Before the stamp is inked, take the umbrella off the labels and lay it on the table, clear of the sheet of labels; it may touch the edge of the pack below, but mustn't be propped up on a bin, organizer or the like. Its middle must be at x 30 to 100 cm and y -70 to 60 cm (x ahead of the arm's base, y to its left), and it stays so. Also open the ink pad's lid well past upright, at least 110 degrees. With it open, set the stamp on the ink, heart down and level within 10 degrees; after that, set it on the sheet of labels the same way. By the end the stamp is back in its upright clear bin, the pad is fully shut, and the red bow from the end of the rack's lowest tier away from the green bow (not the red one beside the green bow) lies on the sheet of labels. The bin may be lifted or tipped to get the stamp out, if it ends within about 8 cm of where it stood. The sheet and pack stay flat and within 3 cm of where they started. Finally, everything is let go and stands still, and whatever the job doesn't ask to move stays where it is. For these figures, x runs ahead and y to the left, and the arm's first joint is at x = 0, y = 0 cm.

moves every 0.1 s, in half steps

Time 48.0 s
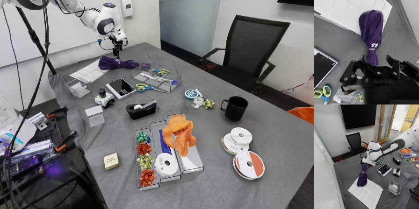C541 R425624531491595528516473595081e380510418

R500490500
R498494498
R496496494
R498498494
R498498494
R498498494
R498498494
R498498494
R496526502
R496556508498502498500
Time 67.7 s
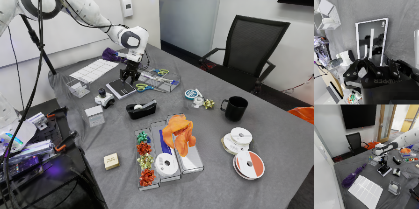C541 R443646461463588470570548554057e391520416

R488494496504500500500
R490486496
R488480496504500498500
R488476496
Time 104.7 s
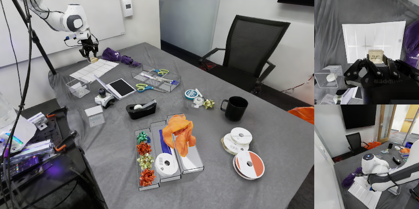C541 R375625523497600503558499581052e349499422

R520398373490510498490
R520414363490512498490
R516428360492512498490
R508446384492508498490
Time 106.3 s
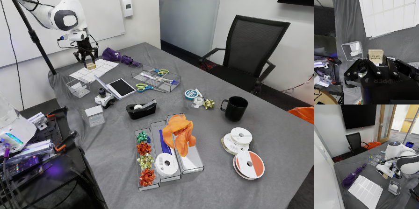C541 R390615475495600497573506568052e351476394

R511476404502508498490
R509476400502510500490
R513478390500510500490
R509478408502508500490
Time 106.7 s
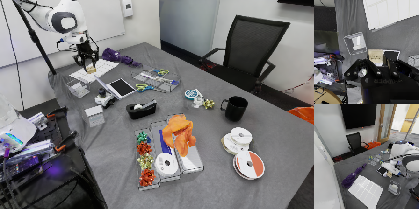C541 R394615462495600496577507564052e353473386

R509478408502508500490
R507480404502510500490
R511482394502510500490
R507482412502508500490
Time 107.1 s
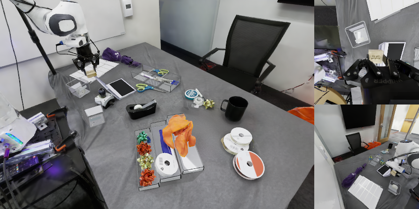C541 R398615450494600496580507560052e353471379

R505480410502508500490
R505480408502510502490
R507482398502510502490
R503482416504508500490
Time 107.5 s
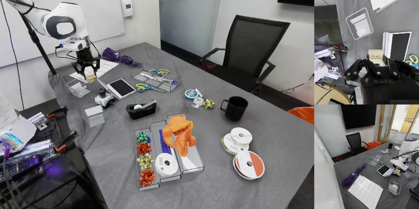C541 R402614439493600495583508555052e354470372

R503482414504508500490
R503484412504508500490
R505486402502510502490
R500486420504508502490
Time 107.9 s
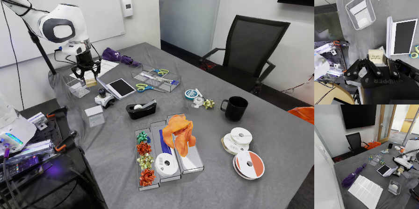C541 R406614427493600495586509551052e354469365

R500486420504508502490
R501486416504508502490
R503486404502508502490
R498486422504506502490
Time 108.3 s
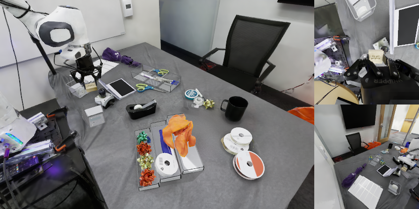C541 R409614415492600495589509545052e353468359

R496486420504504502490
R496488418504504502490
R497490412502504504490
R494490424
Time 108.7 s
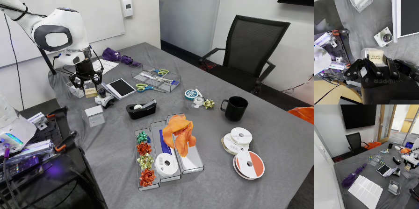C541 R413614404492600495591509540052e352468354

R490502440504500504490
R483512455504500504490
R481520465
R483522473
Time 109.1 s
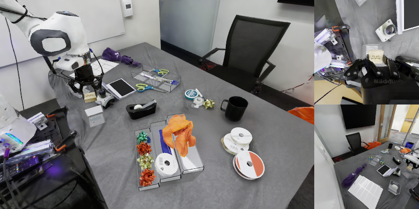C541 R414616398490599496592510538052e352468352

R487522478
R489522480
R491520482502496502490
R490520484
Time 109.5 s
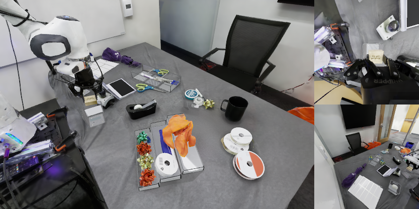C541 R414619395491599496592510538052e353468353

R490520484502498502490
R488518488
R486512492
R484508496
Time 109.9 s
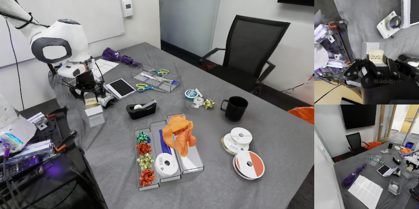C541 R415621394491599495592511537052e355468355

R484504498
R484502500
R484500500
R484500500
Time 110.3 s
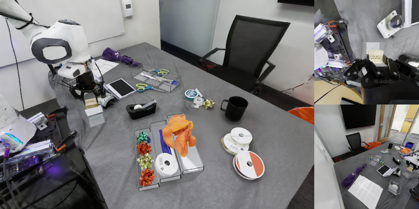C541 R414621393490599495592511538052e355468356

R486500500
R488498504
R490494506
R492494508
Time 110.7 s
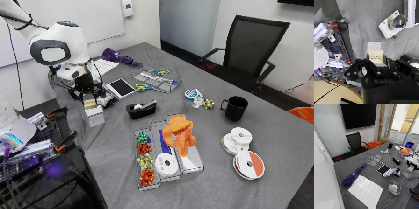C541 R413622393490599496592511539052e355468355

R496494506
R498496504
hold
hold
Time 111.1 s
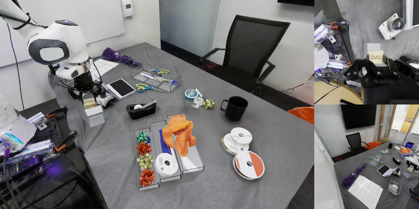C541 R413621394490599497591510539052e354468354

hold
hold
R498528496
R496552494
R500556492
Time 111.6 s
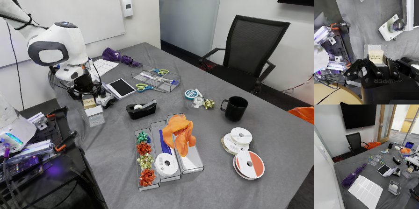C541 R411623395489599499592510538052e355469356

R504562488494498496490
R510560488494496496490
R512546488494496496490
R512544488494496496490
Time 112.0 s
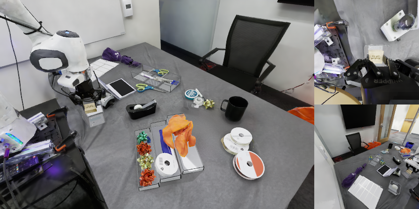C541 R410629394489599500592510538052e359469364

R514540492494496496490
R514538494494496496490
R512530496494494496490
R514530496494494496490
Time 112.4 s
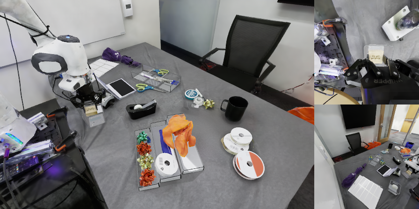C541 R410634393490600499592509539052e362471371

R514528496494496496490
R516530496496496496490
R516530494496496496490
R516530492496496496490
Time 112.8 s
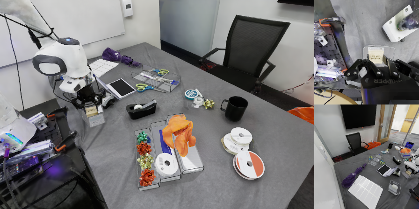C541 R410636394491600500592508540052e363472376

R516524490494496498490
R514518492494498498490
R514514494
R512512496
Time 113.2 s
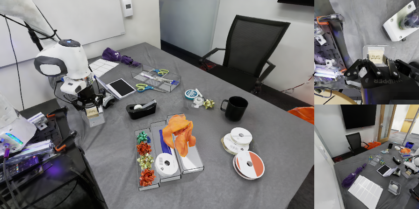C541 R411637393492600499591508540052e364473378

R512510496
R512510496
R510510496
R508508496
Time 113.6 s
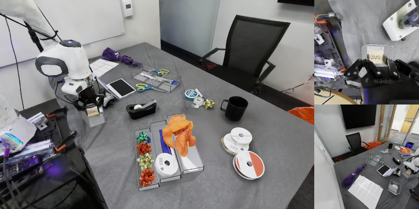C541 R412638393492600498591508540052e365474379

R504506498
hold
hold
hold
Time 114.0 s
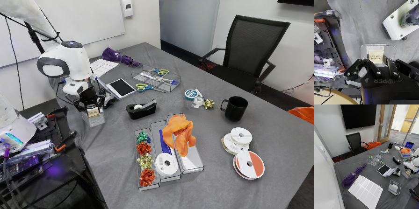C541 R412639393493600497591508540052e366475381

hold
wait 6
R498496500502500500514
R498496500502500500507
R498496502502500500507
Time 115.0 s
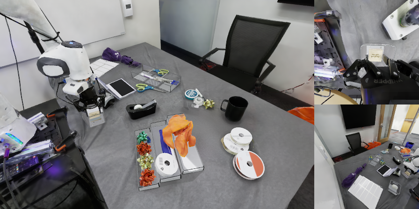C541 R412639393493600497591508540060e366474381

hold
hold
R496500500
R496500498
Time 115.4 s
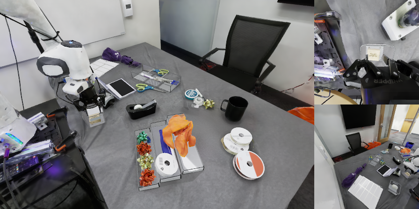C541 R412639393493600497591508540059e366474380

R496500498
hold
hold
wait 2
R500480500498500504500
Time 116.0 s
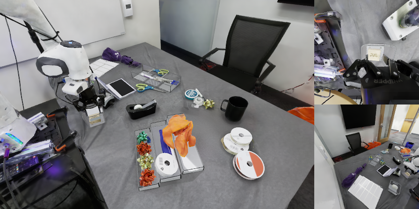C541 R412639393493600497591508541059e365474379

R500458498496500508500
R498438500496502510500
R492424506498504512500
R490392514500504510500
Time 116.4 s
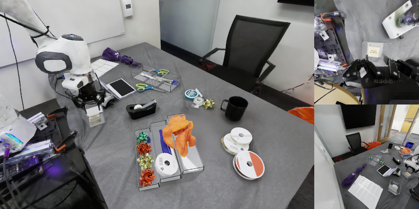C541 R413631392489599494590512543059e361471369

R491366518500504508500
R495382544502502502500
R500408564504500496500
R498440578502496494500
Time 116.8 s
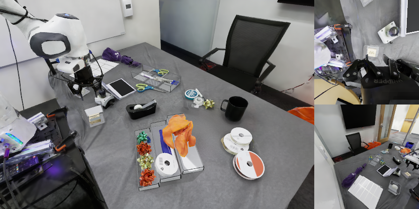C541 R412617398488599498589511544059e353468350

R498472582496492496500
R499492588492490496500
R501504594492490496500
R506510570492496498500
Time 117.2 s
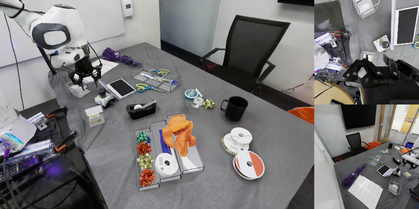C541 R410612413492600501585507552059e352468351

R512514570492496496483
R516518577492496494483
R517518593494492492486
R516518577494494494500
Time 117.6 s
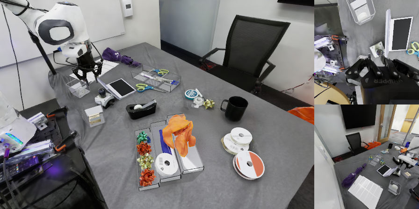C541 R410611422493600501584505555042e354468357

R514520580494492494500
R515522585496492492500
R515520597496488492500
R514520576496490494500
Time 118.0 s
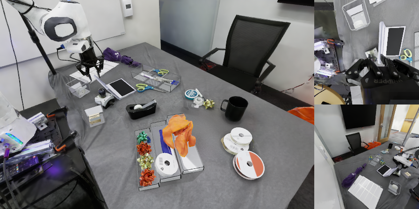C541 R410612435496600502581502559042e355469367

R514540566496492494500
R514554554496494494500
R515564548494494494500
R513558540494496496500
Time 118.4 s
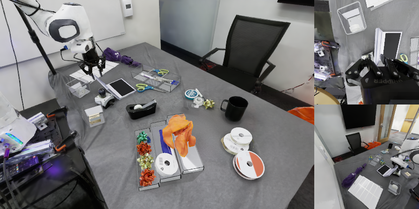C541 R411616442498600503579500562042e356470375

R511556530494496496500
R511552520494498498500
R510548514494498498500
R510544512
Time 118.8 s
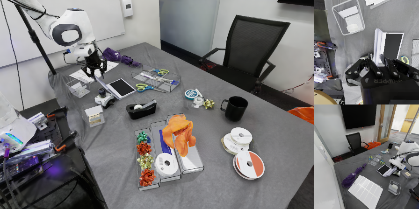C541 R411621444498600502578500562042e357473382

R510542510
R510540510
R510540510
R510540508
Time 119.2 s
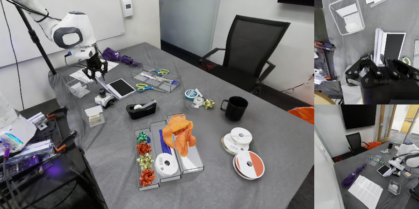C541 R411624444499600502578500563042e357474385

R510534508
R510528508
R510522508
R508520508
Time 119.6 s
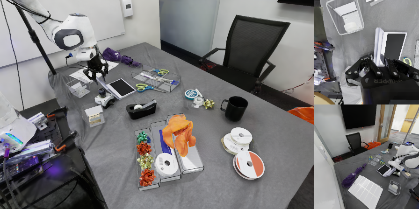C541 R411626444499600501578500563042e358475388

R508516506
R506514504
R504508502
hold
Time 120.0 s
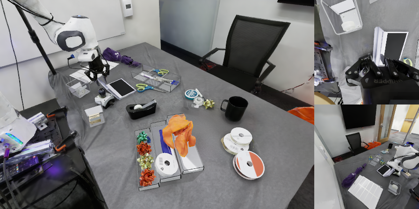C541 R412628445499600500578501563042e358476391

hold
R498496500
R496494500
R496496498
R496496498
R496496498
R496496498
R496496498
R496496498
R516490512
R533486527
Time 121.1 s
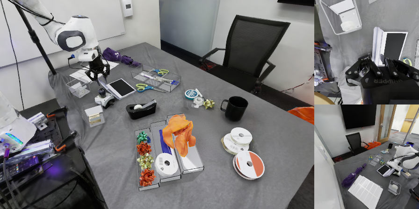C541 R413628446500600500578500563042e358476391

R553480542
R563478548
R568486552
R572496554
